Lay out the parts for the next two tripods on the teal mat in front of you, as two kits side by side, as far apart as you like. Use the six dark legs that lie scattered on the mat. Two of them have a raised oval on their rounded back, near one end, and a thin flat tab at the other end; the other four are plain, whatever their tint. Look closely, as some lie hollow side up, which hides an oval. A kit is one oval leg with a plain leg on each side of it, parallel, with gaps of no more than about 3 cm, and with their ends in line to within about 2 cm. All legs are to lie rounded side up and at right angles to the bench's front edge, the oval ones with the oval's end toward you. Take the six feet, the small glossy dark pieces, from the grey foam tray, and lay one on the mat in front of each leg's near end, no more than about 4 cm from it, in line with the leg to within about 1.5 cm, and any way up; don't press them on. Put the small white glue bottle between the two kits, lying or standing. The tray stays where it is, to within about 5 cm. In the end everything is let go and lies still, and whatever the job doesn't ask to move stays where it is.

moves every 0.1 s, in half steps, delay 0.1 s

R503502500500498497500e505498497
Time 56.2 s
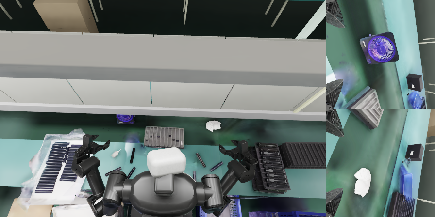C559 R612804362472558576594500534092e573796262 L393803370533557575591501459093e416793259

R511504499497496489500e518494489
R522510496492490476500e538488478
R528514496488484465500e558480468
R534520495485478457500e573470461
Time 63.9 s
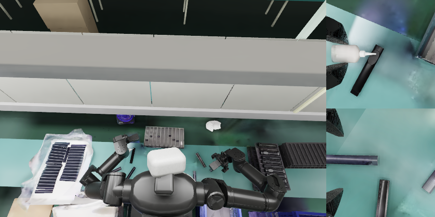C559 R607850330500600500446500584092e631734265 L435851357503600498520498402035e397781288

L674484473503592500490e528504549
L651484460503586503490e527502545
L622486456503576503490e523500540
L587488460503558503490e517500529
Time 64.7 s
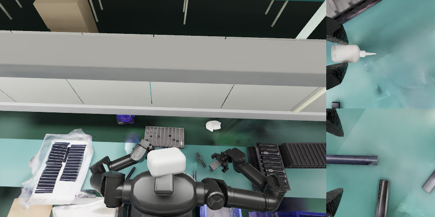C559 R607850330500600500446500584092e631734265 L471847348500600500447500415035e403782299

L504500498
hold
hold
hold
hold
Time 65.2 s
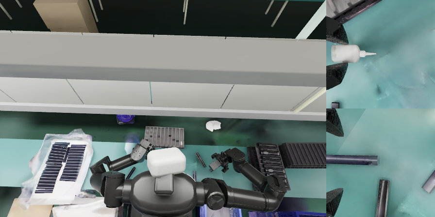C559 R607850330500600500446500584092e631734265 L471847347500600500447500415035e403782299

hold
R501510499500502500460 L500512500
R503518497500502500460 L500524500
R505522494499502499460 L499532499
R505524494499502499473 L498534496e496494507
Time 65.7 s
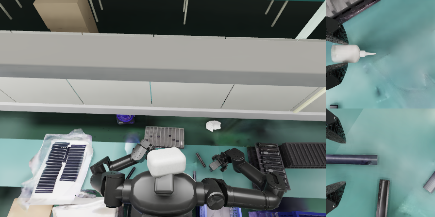C559 R607853330499600501448499585056e631731270 L472850348500600500447500415035e403782299

R507524493499500499488 L498532496e495492512
R508524488497500497495 L493528502
R506522487 L493526502
R505516491 L496520502
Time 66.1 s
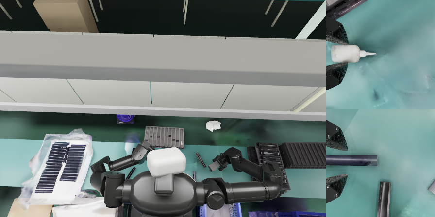C559 R608857330500600500448500586045e631725279 L471856348500600500447500415035e403781300

R504512496 L500516497
R501510499 L500514497e498494509
R500510500500500500463 L500512497500500500516e495492512
R501510499500500500463 L493508502501500501516
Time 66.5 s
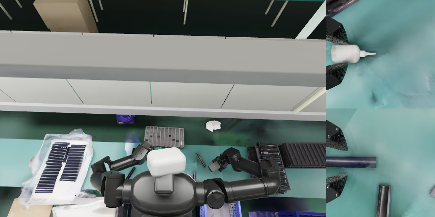C559 R608859329500600500448500586037e630724283 L472858347501600500447500415036e403781300

R501506499500500500472 L493506502501498501514
R501502499500500500489 L493504502500498503506
R500488500500500500490 L496490502
R500476500500500500490 L499476501
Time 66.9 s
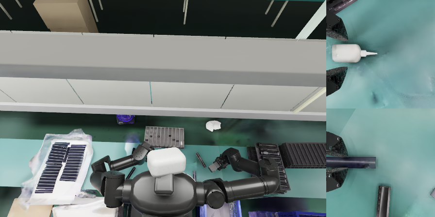C559 R609859329500600500448501585019e631725281 L471858347499600499447499415050e403781301

R496472502501500501490 L502468504
R495474506 L496470504
R493476507e498560421 L495470506e485478519
R493480510 L496472504e486478522
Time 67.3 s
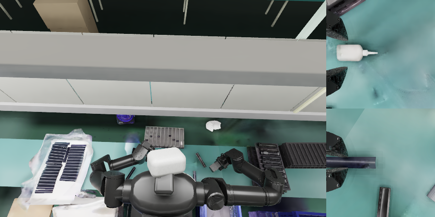C559 R608854328500600499448501585019e631731270 L472853347500600499447499415050e402779302

R498488509 L497484506
R499496501 L497496500
hold
hold
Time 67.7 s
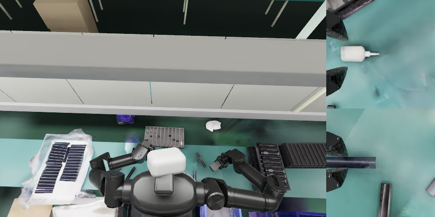C559 R608853329500600500448500586019e631734265 L472851347500600500447500415050e401777305

hold
R506498508503494497490e502492510
R523490531507474493490e505472534
R533482556509446487490e504450565
R525480574509426484490e497442594
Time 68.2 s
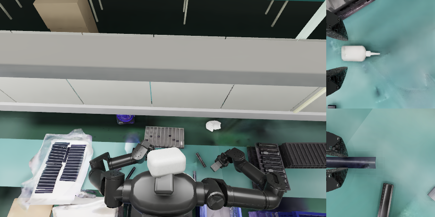C559 R612850335504600505432499573019e631730273 L471851347499600500447500415050e401777305

R488492567502414491490e485452616
R457504551494412497490e473466620
R435516531487420502490e463486617
R431520511485436505490e463502596
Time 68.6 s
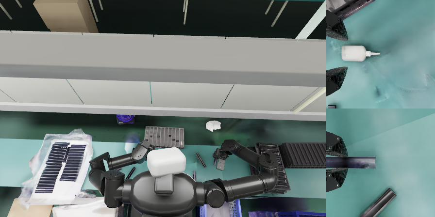C559 R604850346502600505402501520019e628723292 L471851347499600500447500415050e401777305

R453516501489462503490e474508560
R482508500494486500490e489506525
R497504500
hold
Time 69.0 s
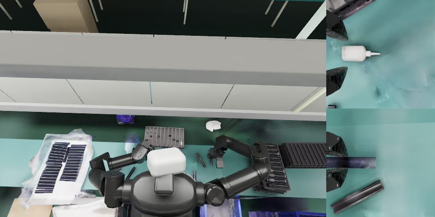C559 R598853345500600500400500503019e624723302 L471851347499600500447500415050e401777304

hold
hold
L501500499500498497500e498502496
L503500497500494494500e498506487
L503500494497490492500e499514475
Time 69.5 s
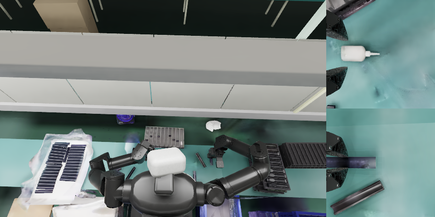C559 R598853346500600500400500503019e623723302 L472851347501600500449500414050e401778303

L505500491497484489500e499520462
L502500489495478485500e499524451
L495500485495472482500e497524438
L479502487495468485500e495522428
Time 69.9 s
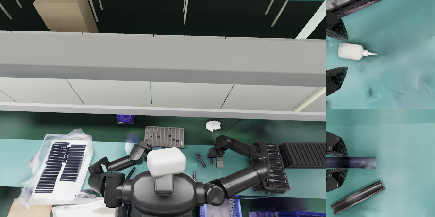C559 R598853346500600500400500503019e623723302 L471851345511599498462502408050e400781294

L464506484494464486500e494520420
L445508483495460488500e492516410
L425512479494456492500e489508404
L405514471494454497500e489500401
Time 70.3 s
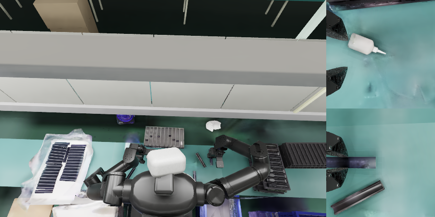C559 R598853346500600500400500503019e623723302 L461852341519598498488500401050e398784277

L388514467496456502500e489492399
L376512459496458504500e487482400
L364508454496458510500e486474404
L362504447496460513500e488468411
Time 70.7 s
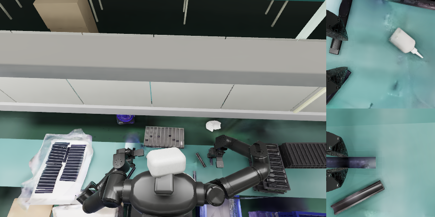C559 R598853346500600500400500503019e623723302 L436855334516599500518497402050e396781258

L367498445497466516500e488464420
L374494443497470516500e490462430
L387488450498476514500e492464440
L405488456498480514500e493468451
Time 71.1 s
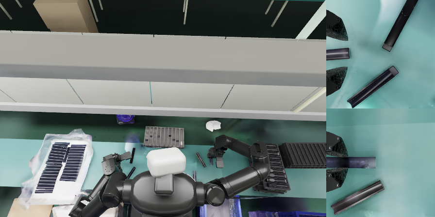C559 R598853346500600500400500503019e623723302 L412854323505600501538498407050e394775245

L430488467498486511500e495476466
L459492480499492507500e497484479
L483496492e499492489
L494498497
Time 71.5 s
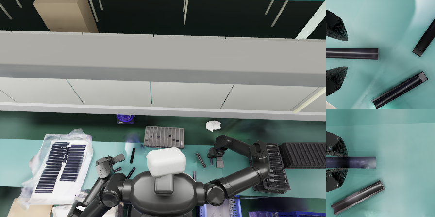C559 R598853346500600500400500503019e623723302 L402852319500600500544500410050e393771240

hold
hold
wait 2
R500508500 L500512500500500500496
R500518500 L500524500
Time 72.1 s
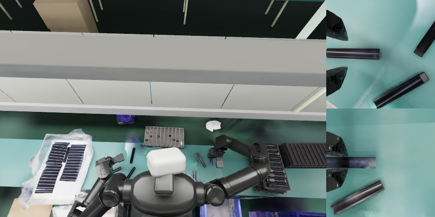C559 R598853346500600500400500504019e623723303 L402852319499600500544501410049e393771239

R500522497 L501532499
R500522497 L501532499
R500518497 L501526501
R501514499 L503518500
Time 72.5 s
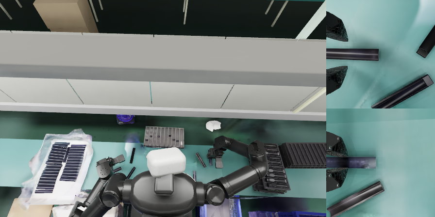C559 R598857346500600500400500504019e622725305 L402858319499600500544500410046e394773240

R501512499 L501514501
R501510499500498500515 L501512499500500497463
R501510499500498500515 L501510499500500497463
R500506500500500500513 L499506499500500500471
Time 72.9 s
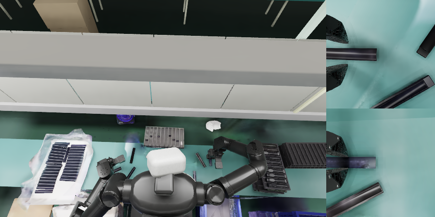C559 R598859346500600500400500503028e622726305 L402860319501600500544500410020e395773240

R500502500500500500506 L499504499499500501489
R500488500 L499492499499500501490
R500476500 L500480497500500500490
R497478500501500501512 L500476500
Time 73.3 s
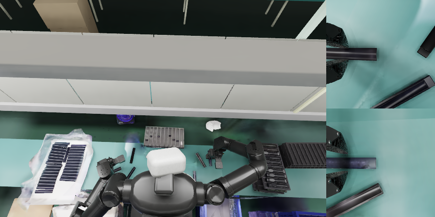C559 R598857346501600500400501503033e622725305 L402859319500600500544500410020e395773240

R497486500501500501512 L497480500
R499492499500500500509 L497484500
R500492500 L497484500
R499492499 L497486500
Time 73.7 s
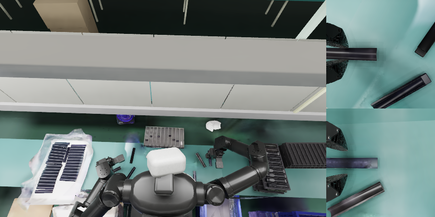C559 R598855346501600500400500503044e623724303 L402855319500600500544500410020e394772239

R499494499 L497488500
R497494497 L497490500e485490508
R498494496 L499490501e484488509
R499494499 L499490501
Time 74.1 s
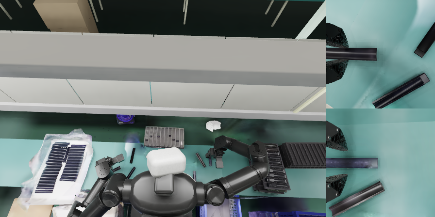C559 R598854346500600500400500503044e623724303 L402853319500600501544501410020e392771239

R499494499 L501490499
R499494499 L500490497
R499494499 L500490500
R499494499 L500490500
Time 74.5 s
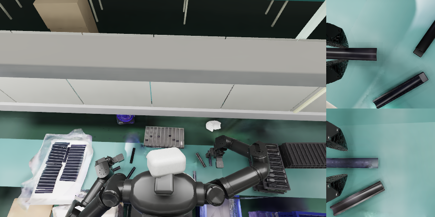C559 R598853346501600500400501503044e623723302 L402851319500600500544500410020e391769240

R499494499 L499490501
R499494499 L497490500e485488508
R499494499 L497490500e482486508
R499496499 L497492500
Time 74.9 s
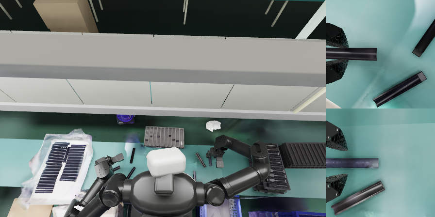C559 R598852346501600500400501503044e624723302 L402849319500600500544500410020e390768240

R497498497
hold
hold
hold
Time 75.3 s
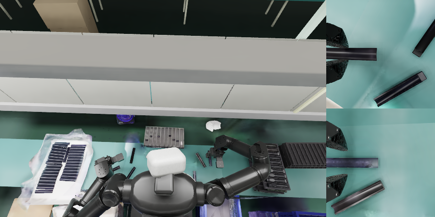C559 R598852346500600500400500503044e622723304 L402849319500600500544500410020e389767241

hold
R472500507500482500500e488500522
R411498522499444499500e462504563
R353498529499414501500e437512594
R361500520500428503500e443516578
R429504504500468503500e471510536
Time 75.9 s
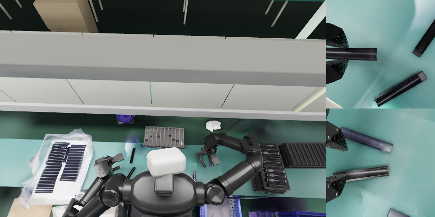C559 R576852350500600500409501459044e616724314 L402849319500600500544500410020e389767241

R483504498499492501500
hold
hold
hold
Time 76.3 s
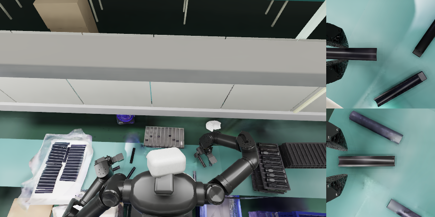C559 R574852350500600500410500456044e613725317 L402849319500600500544500410020e388767241

L497502503500502503490e496500504
L485502514502510507490e488492511
L469502529505520512490e478484518
L456500544507530519490e469474526
L448500555508540524490e460466536
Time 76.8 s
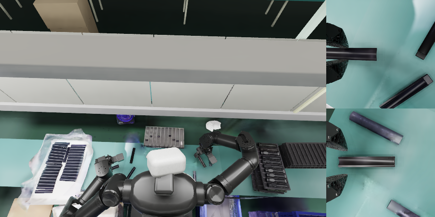C559 R574852350500600500410500456044e613725317 L397849324492600504531506405020e384764245

L447498568509550526490e454456545
L449496575509556526490e451448555
L458494586509564526490e451440564
L471494587507570525490e454434572
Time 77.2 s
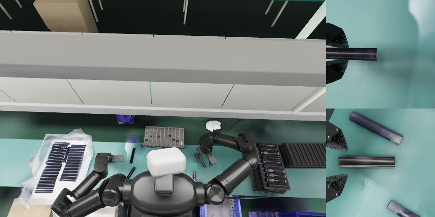C559 R574852350500600500410500456044e613725317 L388848341479596518489516402020e375754255

L483496584504572522490e461428580
L497500575500574518490e468424587
L509502565497576516490e477422592
L518504549492576512490e487422593
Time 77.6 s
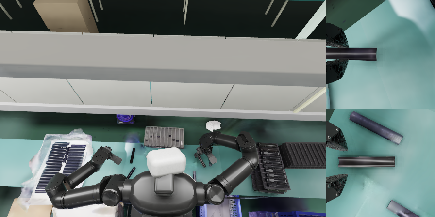C559 R574852350500600500410500456044e613725317 L389847357481593532438514422020e369739272

L523506531486572509490e497422594
L524504519483568507490e508426596
L524504506480564504490e517426595
L512498489478556504490e523430588
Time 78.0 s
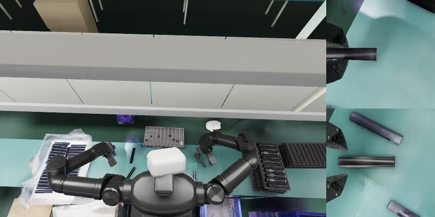C559 R574852350500600500410500456044e613725317 L396848361494596528408506461020e370725290

L509496481473550503490e530440580
L504492474473542503490e534448573
L500488476476534503490e535456563
L499486475479528503490e534464552
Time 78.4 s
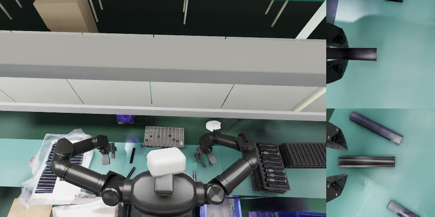C559 R574852350500600500410500456044e613725317 L399847356501599511400501491020e375714305

L495488479482522502490e529472542
L493490483485516502490e523480531
L494494489490508502490e514488518
L497496497e506494505
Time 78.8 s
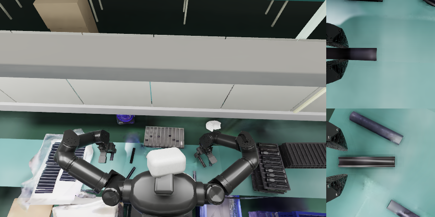C559 R574852350500600500410500456044e613725317 L399845352500600500400500503020e380709311

hold
hold
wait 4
R500506500 L497512500
R501510501 L500524500
